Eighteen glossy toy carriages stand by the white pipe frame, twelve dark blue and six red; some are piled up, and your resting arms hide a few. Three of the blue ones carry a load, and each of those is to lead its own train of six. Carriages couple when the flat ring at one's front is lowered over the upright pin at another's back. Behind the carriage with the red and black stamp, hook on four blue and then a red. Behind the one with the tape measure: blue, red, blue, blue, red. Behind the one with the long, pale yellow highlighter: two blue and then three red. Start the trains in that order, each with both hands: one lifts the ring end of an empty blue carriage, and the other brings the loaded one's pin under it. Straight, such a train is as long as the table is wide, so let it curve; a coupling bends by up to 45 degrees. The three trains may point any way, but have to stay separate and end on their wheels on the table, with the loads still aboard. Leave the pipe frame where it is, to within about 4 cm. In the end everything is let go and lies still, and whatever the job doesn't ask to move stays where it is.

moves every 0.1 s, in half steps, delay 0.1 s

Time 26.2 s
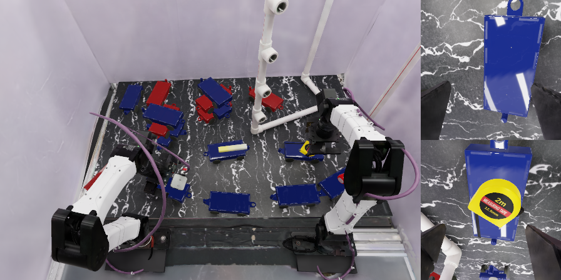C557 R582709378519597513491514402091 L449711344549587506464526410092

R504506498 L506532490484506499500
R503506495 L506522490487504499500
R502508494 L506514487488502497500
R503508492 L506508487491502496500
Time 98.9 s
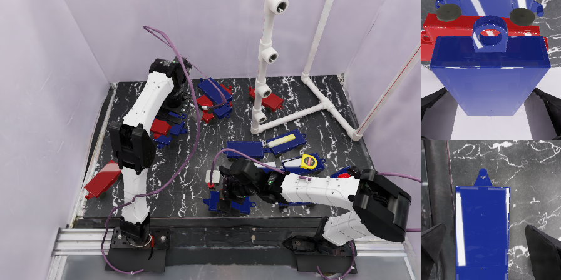C557 R495713328428568512510494599091 L447687401485598515463509407071

L617498380508488510490
L610520395507474507490
L600538415506464502490
L574562452504448493490
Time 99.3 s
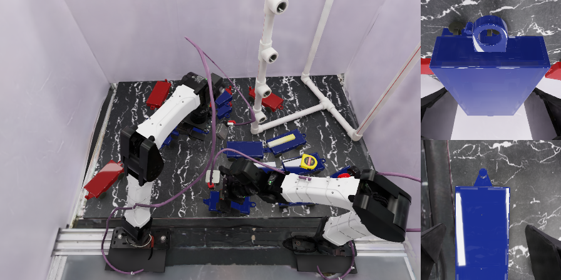C557 R495713328428568512510494599091 L468687384483597516463509408071

L554590482498438489490
L540618504495438485490
L539632513497442479490
L530620512501458479490
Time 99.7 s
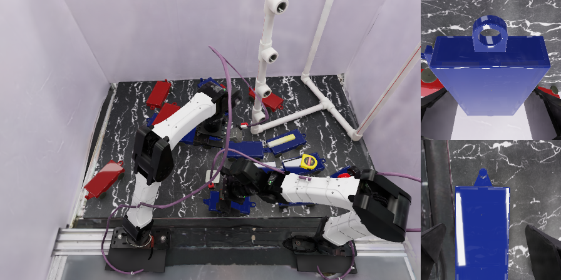C557 R495713328428568512510494599091 L476699380482598511487509401071

L526602512505470482490
L520586510502482489490
L517578506499490494490
L511566505496494500490
